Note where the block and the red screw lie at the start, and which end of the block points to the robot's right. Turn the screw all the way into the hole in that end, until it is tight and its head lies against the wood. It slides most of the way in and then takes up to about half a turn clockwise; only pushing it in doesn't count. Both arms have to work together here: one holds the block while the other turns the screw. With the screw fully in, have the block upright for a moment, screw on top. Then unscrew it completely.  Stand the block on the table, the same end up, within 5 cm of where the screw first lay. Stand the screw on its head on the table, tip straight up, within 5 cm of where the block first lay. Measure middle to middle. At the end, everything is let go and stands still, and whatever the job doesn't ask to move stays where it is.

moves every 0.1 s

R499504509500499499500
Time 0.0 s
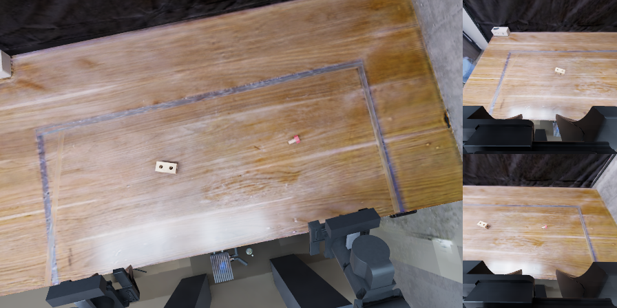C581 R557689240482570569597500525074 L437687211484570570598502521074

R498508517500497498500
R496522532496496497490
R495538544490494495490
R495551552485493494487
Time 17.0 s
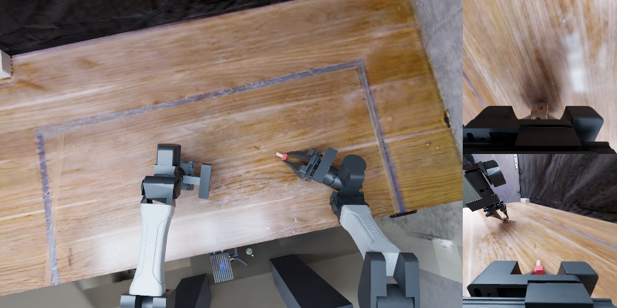C581 R542737284415524547549499587022 L453737273503596527487528405030

R500501498500500500479 L500499499500500500471
R500501498499500500479 L500499499500500500471
R500501498499500500479 L500499499500500500471
hold
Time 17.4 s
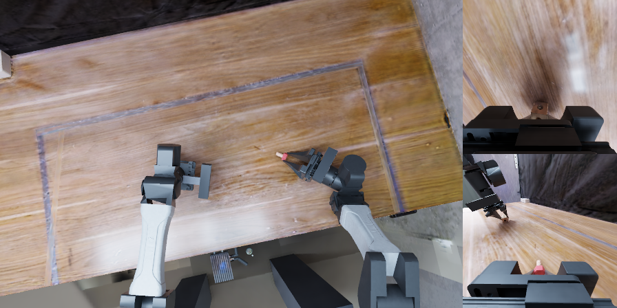C581 R542737284415524547549499587022 L453737273503596528487528405030

hold
hold
hold
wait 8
R500499498 L500497498
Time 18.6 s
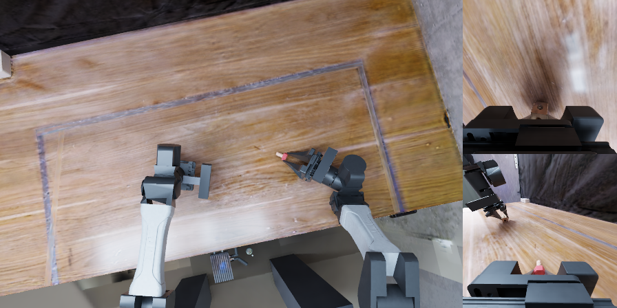C581 R542737284415524547549499587022 L453737273503596528487528405030

R500498497498500500490 L500494496
R502496495496501498490 L503485499502497498490
R503494494493503497490 L506477502505495496490
R505494486488507493490 L521470506511489488490
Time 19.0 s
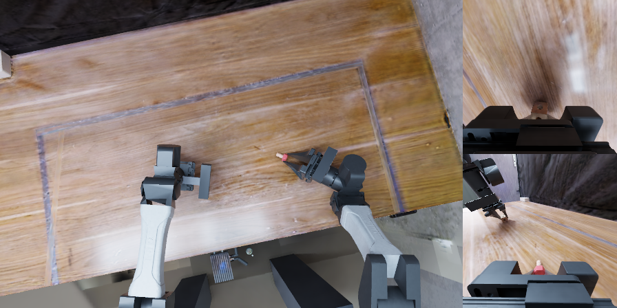C581 R542737283416527548550502587022 L453737272503596528490528404029

R507494480484510489490 L534463510516483482490
R507492471480512485490 L554460511521479475490
R508489466479514483490 L572457516526477471490
R510485462478514481490 L581455514528476468490
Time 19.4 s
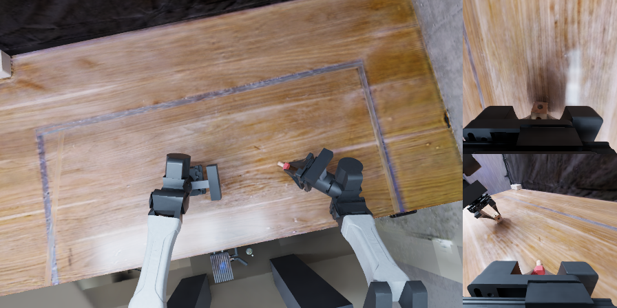C581 R543735275427547549560510580022 L465735266511593535515533407029

R512484459478515479490 L582452515530475466490
R515483459477515479490 L577451511532474466490
R517480460477516478490 L571450507532472465490
R519473464478517479490 L567450502533472465490
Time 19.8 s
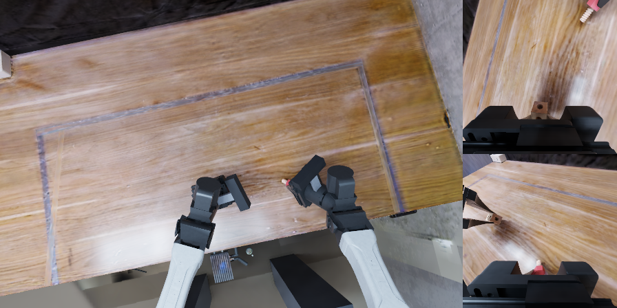C581 R545731262445571543571513570022 L487733258522581554546540421029

R520466467480517479490 L565447500534471466490
R520461467481517479490 L563447497535471466490
R519461465481517479490 L562446495536471465490
R517462464481517479490 L561447493536471464490
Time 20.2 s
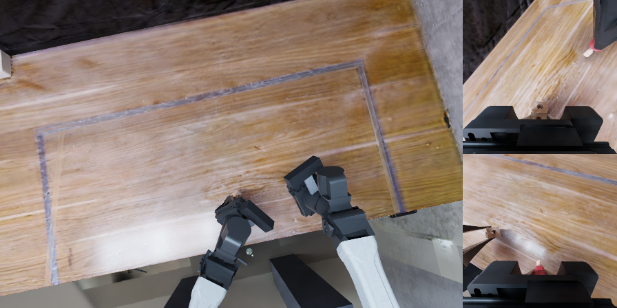C581 R549723253467588534581509558022 L506732248523562575572541444029

R516463462480517480490 L559448492536471463490
R514466461480517480490 L559451491536472462490
R512471461478517481490 L558454490536472461490
R509480462477517481490 L559463491534474461490
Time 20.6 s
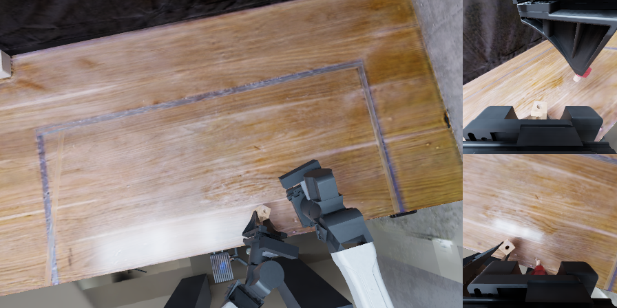C581 R550711244487597521589502546022 L526726240518533593591530472028

R506487463476516482490 L559479489531476463490
R501494472480513485490 L553498489523481470473
R498497482485511488490 L551501491519485474473
R497504493492508493490 L540492500516489478473
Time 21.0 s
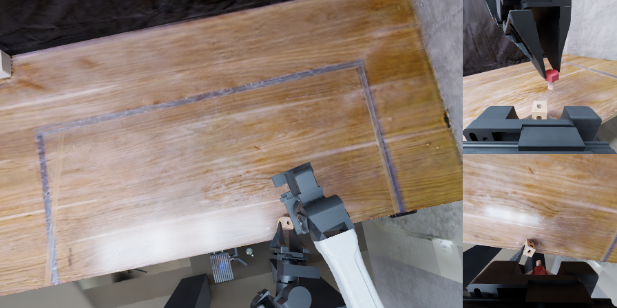C581 R550710236503600503593496538022 L544732233509512599598515489027

R497510500496506496490 L529492504512493483490
R498513501499504498490 L515495506508495488490
R499517501499503499490 L509499507506497491490
R499517500498502499490 L508500505504498493490
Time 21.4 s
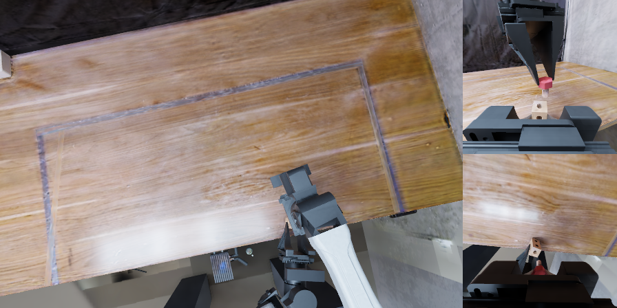C581 R550712234506600499593495535022 L547732234506506600599508494027

R498514504 L508502505503499495490
R497510509503502501490 L508502504502499496490
R496509510503502501490 L509501504502500497490
R496506511503502501490 L509501504502500497490
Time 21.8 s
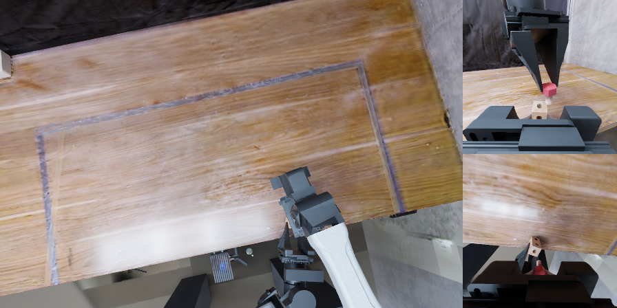C581 R551714232507600496593494536022 L547732234505504600600506495027

R495506511504502501490 L509501504502500497490
R495506511504502501490 L508501504
R495506511504502502490 L508501504
R496505510503501501490 L507501502
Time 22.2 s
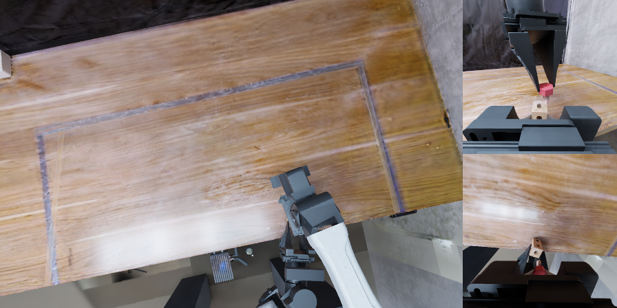C581 R550714233507600498594494534022 L549732235505503600600504495027

R497504507 L505501501
R498503504 L503501500
R499500502 L502501499
R500498501 L502501499
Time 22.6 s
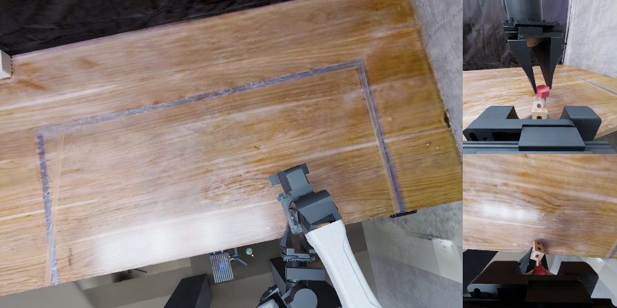C581 R550716234507600499594494534022 L549732235504502600600503496027

R500498500 L502501499
R500498500
R500498500
R500498500
R500498500
R500498500
R500498500
R500498500
R500498500
R500498500
R498499502501503501490
R496500504502506501490
R496502505502506501490
R497505505501505501490
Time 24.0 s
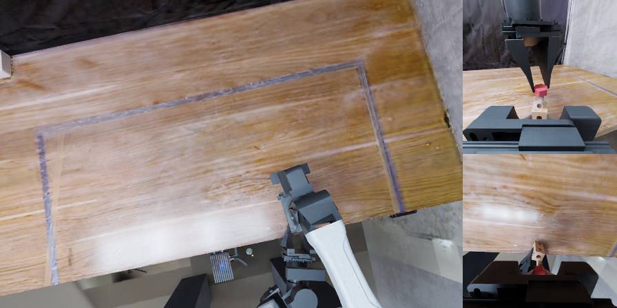C581 R549716235507600499595494531022 L549732235505502600600503495027

R497508504500504500490
R498511504499503500490
R498513504498502500490
R498515504497502500490
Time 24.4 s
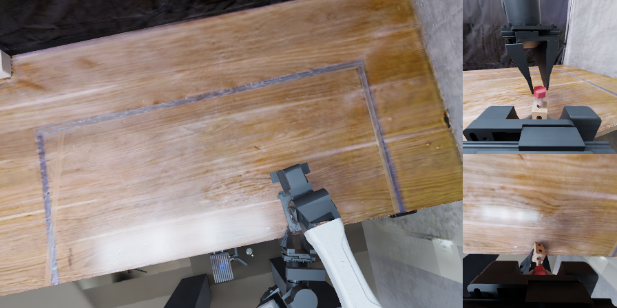C581 R549717235507600499595494529022 L549732235505502600600503495027

R499514503
R499512503498501500490
R499509503
R499508502
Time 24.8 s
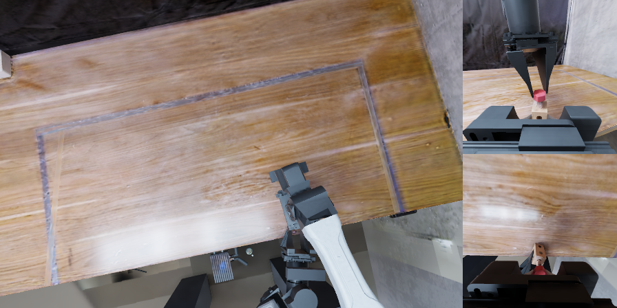C581 R549719235507600497596494529022 L549732235505502600600503495027

R499507502
R499507502
R499507502
R499507502
R499507502
R499506502
R499506502
R499506502
R499506502
R499506502
R499506502
R499505499497501501490
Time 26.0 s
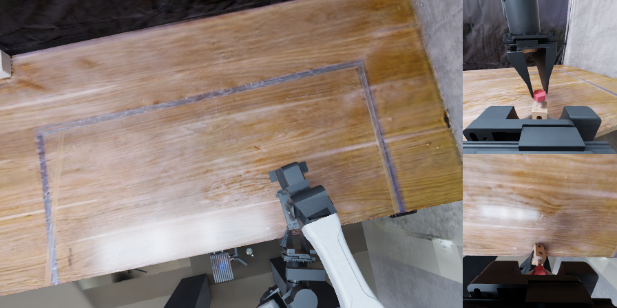C581 R549719235508600497596494529022 L549732235505502600600503495027

R500505497494501502490
R500505497492501502490
R500504497491500503490
R499506501492500504490
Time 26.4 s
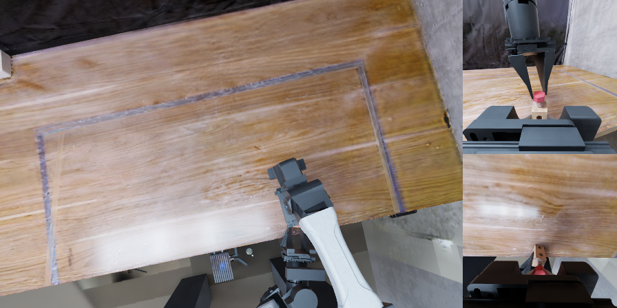C581 R548721236508599492596494529022 L549732235504502600600502496027

R500503503493501505490
R500496504500501505490
R499494506506500504490
R498494505509499504490
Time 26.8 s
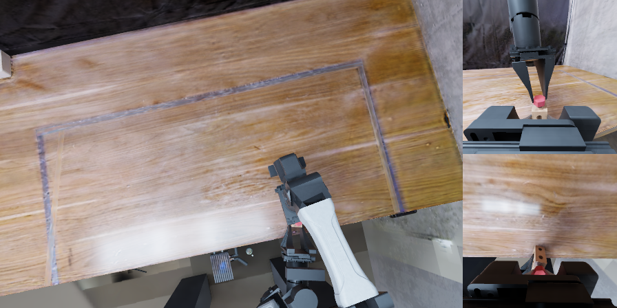C581 R549723236507599487596496527021 L549732235504502600600502496026

R498493504512499504490
R497494503512499507490
R496496503511499509490
R499498502508499508490
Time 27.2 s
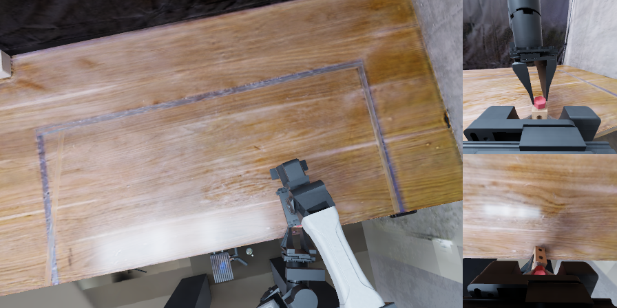C581 R549723235505600493596497527021 L549732235504502600600502496026

R499500499505499507490
R499500499503499507490
R499500500502499506490
R498500500502499505490
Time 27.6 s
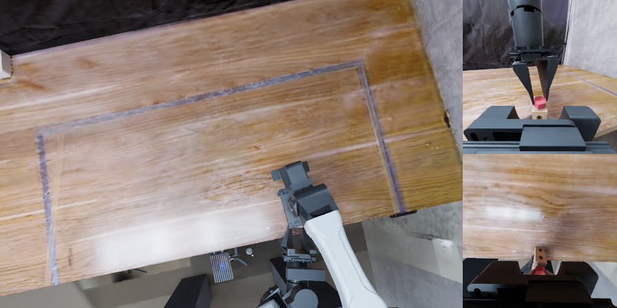C581 R549723235503600495596498527021 L550732235504502600600503495026

R498500500502499505490
R498500499502499505490
R501501501502482506490
R503503503501465506490
R502505504501449506490
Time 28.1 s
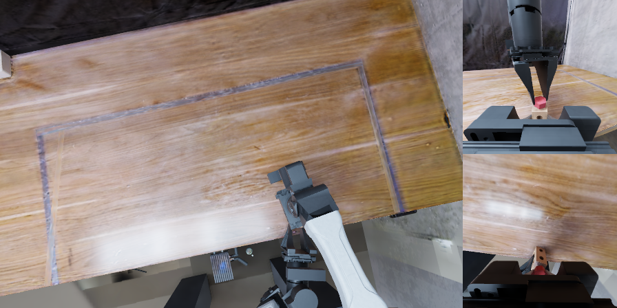C581 R549723236501600494591502542021 L550732235505502600600503495026

R502506505501440505490
R502507506502433504490
R502507506503430504490
R501507507503429504490
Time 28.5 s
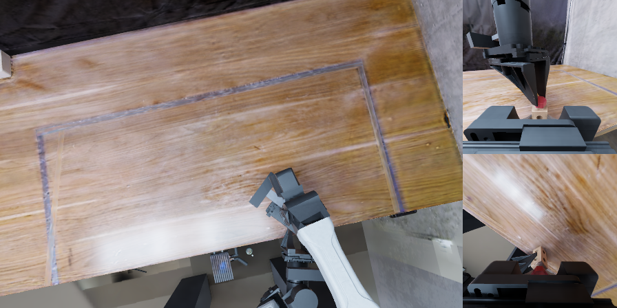C581 R549723236500600494552505585021 L550732235505502600600504495026

R501507507503428504490
R501508506502432503490
R500508504502435503490
R501508502501451503490
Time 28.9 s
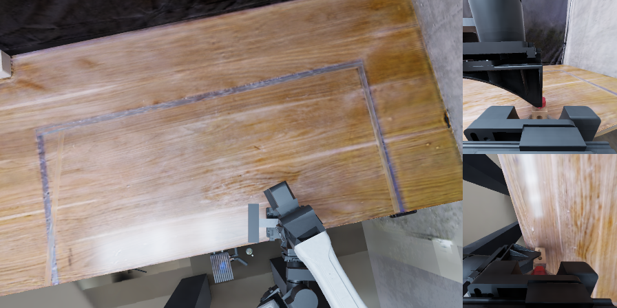C581 R548724236501600494494506600021 L550732235505502600600504495026

R502507500501466502490
R502504499501482502490
R501505498501491502490
R502505496500507501490
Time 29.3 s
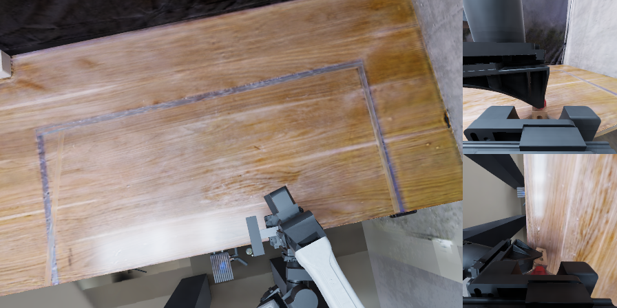C581 R548724236501600494478506597021 L550732235505502600600503495026

R502505494500521500490
R500505494499534500490
R500504495499544499490
R499504496498549499490
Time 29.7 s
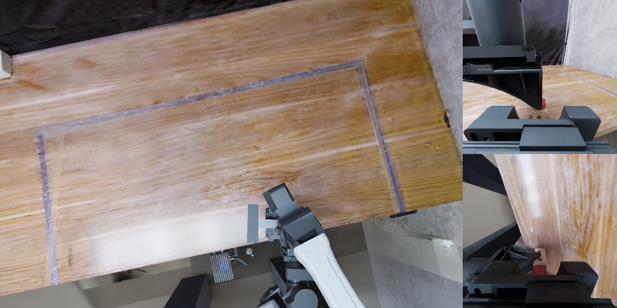C581 R548724236502600496507504600021 L550732235504502600600503496026

R499503496498552500490
R499503497498552500490
R498503497498552501490
R498504498498548501490
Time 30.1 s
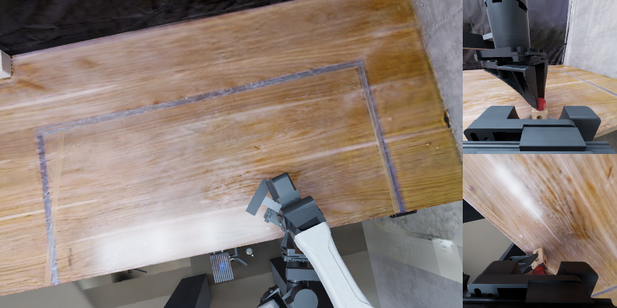C581 R548724236501600496553503584021 L550732235504502600600503496026

R498504499499545501490
R498504499499542501490
R498504499499541501490
R498504500499539501490
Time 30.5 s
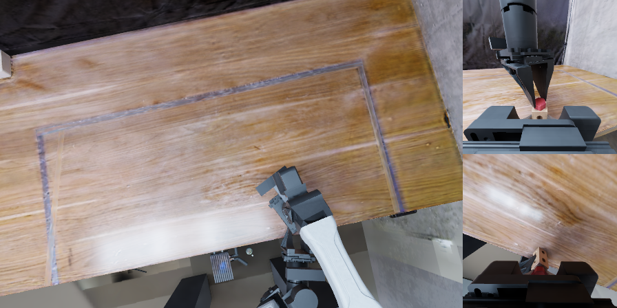C581 R548724236500600496582502558021 L549732235504502600600502496026

R499504500499538501490
R500504501498530501490
R501504501498523501490
R501504500498516501490
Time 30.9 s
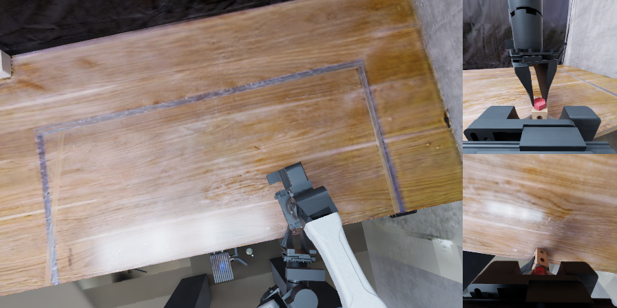C581 R548725236500600496593502537021 L549732235504502600600502496026

R501504500499511501490
R501504499499509501490
R501504499499507501490
R501504499499506501490
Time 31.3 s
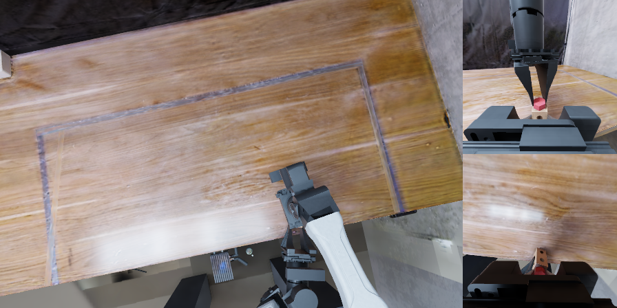C581 R548725236500600496595502532021 L550732235504502600600502496026

R501503499499505501490
R501504499499503501490
R501503499
R501503499
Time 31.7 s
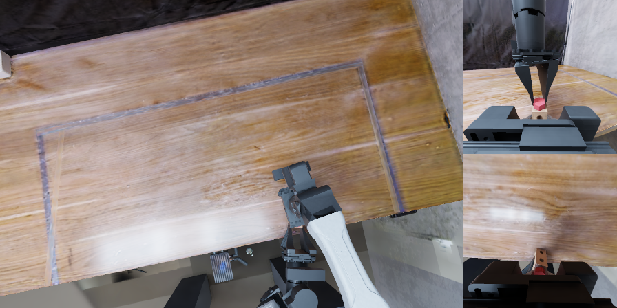C581 R549725236499600496596502528021 L550732235504502600600503495026

R500503498
R500503498
R500503498
R500503498
R500503498
R500503498
R500503498
R500503498
R500503498
R500503498
R500503498
R500503498
R500503498
R501503499499496500490
R501503499499495500490
R503503501500482500490
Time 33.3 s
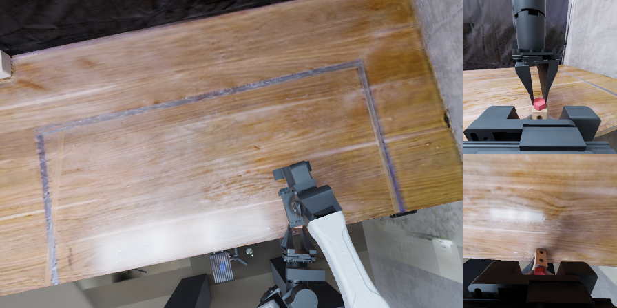C581 R549725236499600496596502527021 L550732235505502600600503495026

R504503503501469500490
R503503504502451500490
R503502505503439500490
R502501505504430499490
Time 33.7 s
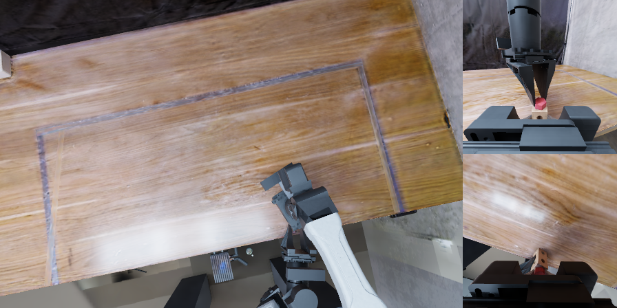C581 R548725236497600495579506561021 L550732235505502600600503495026

R502501505505426499490
R501500505505424499490
R500499506505423499490
R501498502503428499490
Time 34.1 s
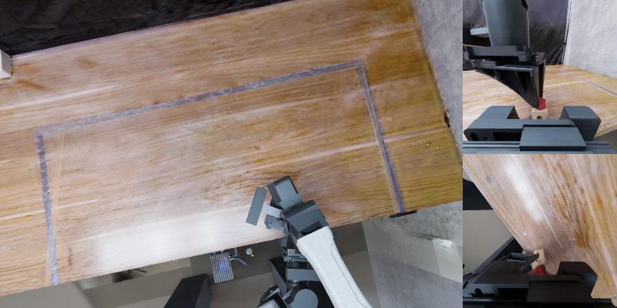C581 R548725236498600496523505597021 L550732235505502600600503495026

R502496499502434499490
R504491496500451498490
R505485492499466498490
R504478494499478497490
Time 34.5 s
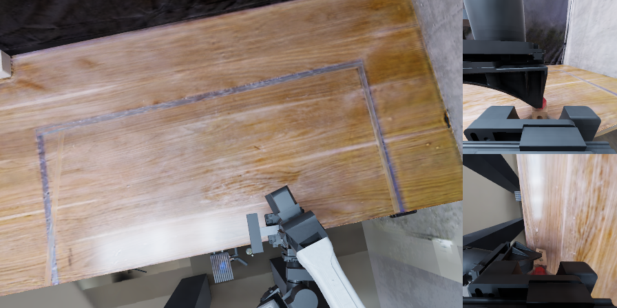C581 R547724236499600495482505598021 L550732235505502600600503495026

R504471495500485498490
R503468498502490499490
R502465500503492499490
R502466501504494499490
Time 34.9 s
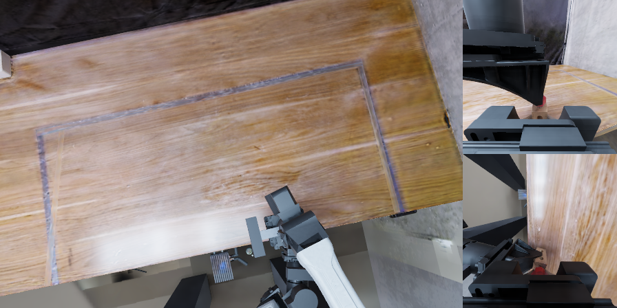C581 R547722236499600494476506597021 L550732235505502600600503495026

R502470499504494499490
R502473499504495499490
R502474499504495499490
R502474499504495499490
R502474499504495499490
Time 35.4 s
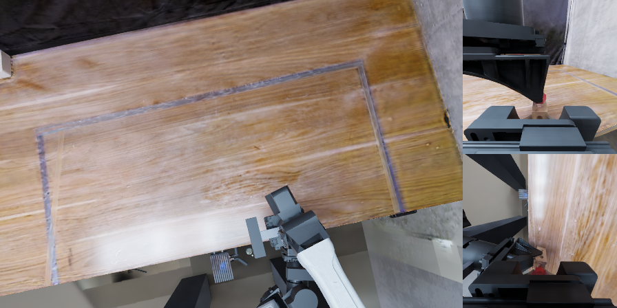C581 R547721236499600494475506597021 L550732235505502600600503495026

R502476499504496499490
R502480499504497500490
R502487498502498500490
R502496496
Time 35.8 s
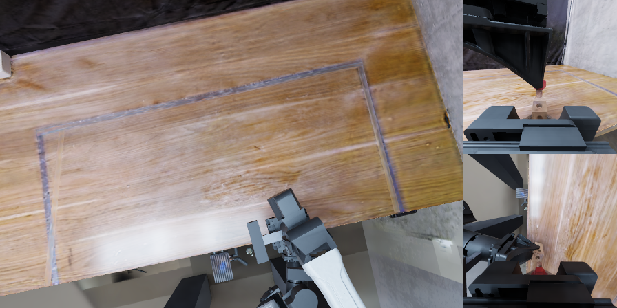C581 R547714237499600499471501596021 L550732235505502600600503495026

R501502496
R501504497
R500504498
R500504499
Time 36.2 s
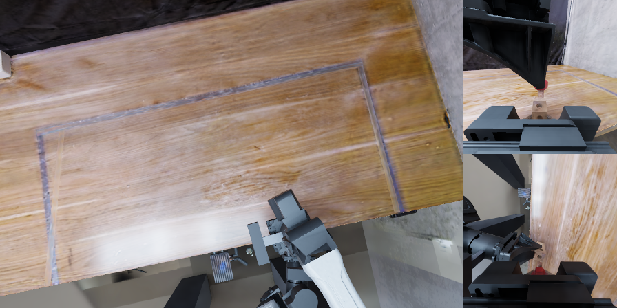C581 R548714236499600498471502596021 L550732235505502600600503495026

R500504499
R500504499
R500504500
R500504500
R500504500
R499504499
R500504499
R500503499
R500503500
R500503500
R500503500 L500500500500500500523
L500500500500500500523
L500500500500500500528
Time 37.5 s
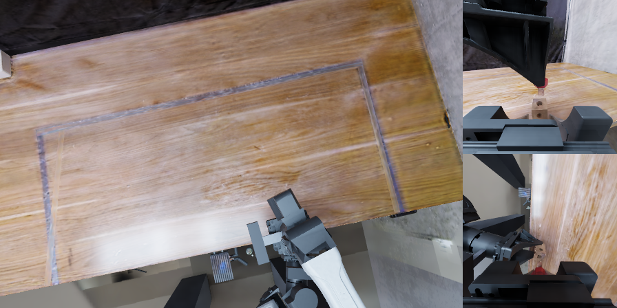C581 R548715236500600497471503596020 L549735234505505600600507495049

L503493501501500498508
L505488503503500495500
L505487503503500495500
L505487503503500495500
L505488503503500495500
R500500499 L504487502503500495500
R500499499 L503486501503499496500
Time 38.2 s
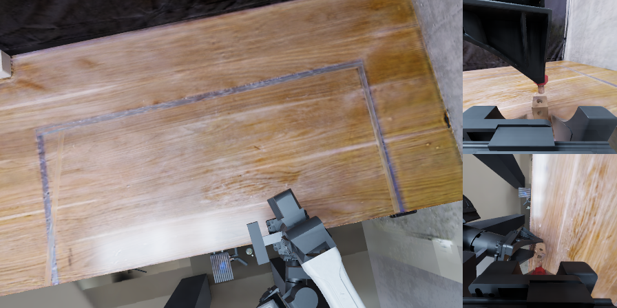C581 R548715236500600497471503596020 L549736234505506600600508495053

R500497499499500499490 L502482495503499496500
R499495499 L500477490502499497500
R496492502 L502469482502500496500
R492487506501500501490 L502461475502500495500
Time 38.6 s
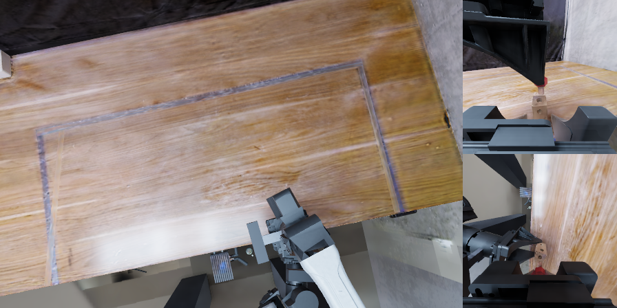C581 R548716235501600495471505596020 L549735233505506600600507494053

R480485516506502510490 L504458476500506489500
R470487523511504517490 L503461479497510484500
R458490529515506528490 L489472489492516478500
R449491537520508537490 L481481496488521473500
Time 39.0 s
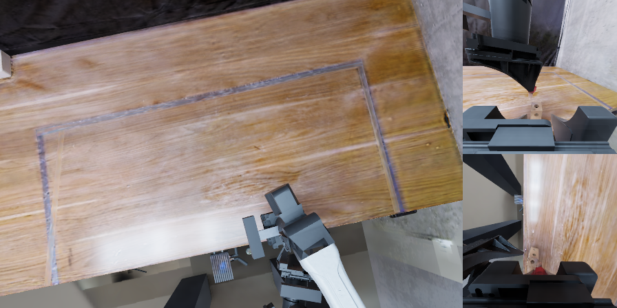C581 R541715240488599501474496596020 L549722225517506598598489484053

R447489536521510544490 L464488506485521470500
R448482535522511547490 L457490512482519468500
R449472537521512550490 L458490511481519466500
R448465539521511551490 L464488507481520464500
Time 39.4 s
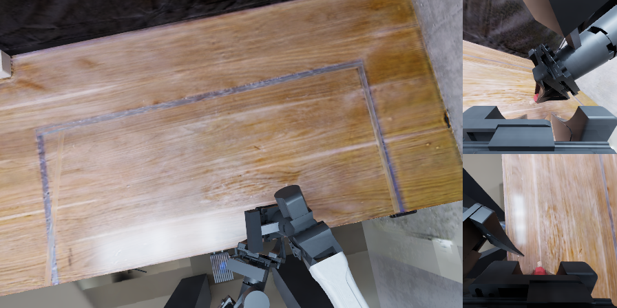C581 R529719245454587515491478597020 L531719233531512594587457477053

R447461539518509551490 L468487505481519463500
R449457537516508550490 L469487504480519463500
R451452534514506549490 L470485504480519463500
R454448530512504548490 L469483504480519463500
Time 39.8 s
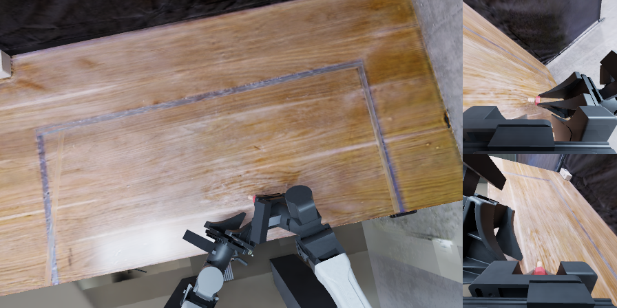C581 R517718253425560528513473595020 L515715240545514588563425480053

R457447526509502546490 L470483505481520464500
R459448524506500544490 L472482508481521465500
R461456520501498541490 L474484513481522466500
R464464515497497539490 L473486514481523468500
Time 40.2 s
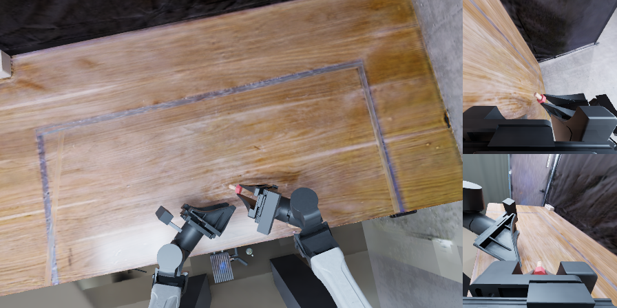C581 R505710259409527531527480594020 L501710248560509579530405488053

R469474510494496534490 L470487517483521471500
R472479507493495530490 L467488520486519474500
R477484504495495522490 L473491518491514482500
R483487503497496516490 L480494514495510488500
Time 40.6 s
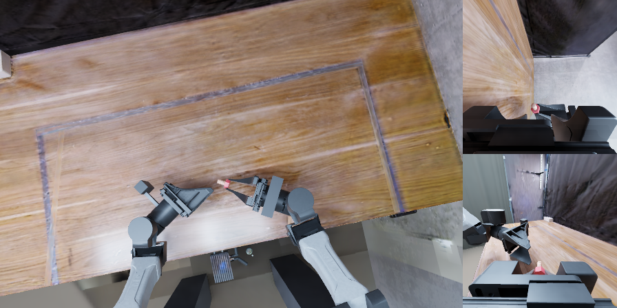C581 R498712262405509530529498596020 L489708257570503571507400498053

R488482502502497511490 L492495504498507493500
R491478502505497508490 L498495499500506496500
R492477501506497506490 L501497497501504498500
R493480501505497504490 L500498499
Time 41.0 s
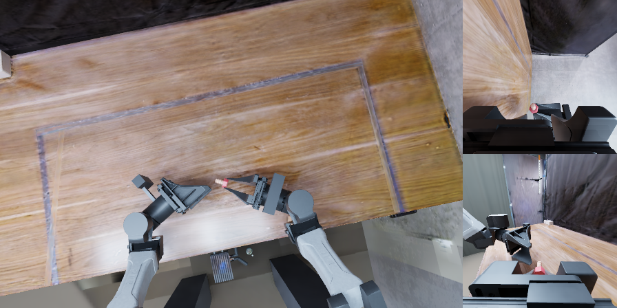C581 R497712263404503529530502596020 L488707258574501567501400501053

R493483500505497503490 L499498500
R494484500505497503490 L498499500
R494485501505497502490 L498499500
R496489501503498502490 L498499501
